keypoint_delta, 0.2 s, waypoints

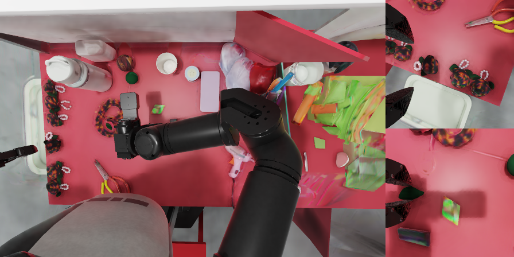R -197 823 -89, 0 100 0, 100 0 8, 24. L -577 702 -152, 5 100 -3, -94 4 -33, 78. Camera 848, -4 99 -10, 100 4 0

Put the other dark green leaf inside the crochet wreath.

R443426513524500505476500501 L500500499496501500504499504
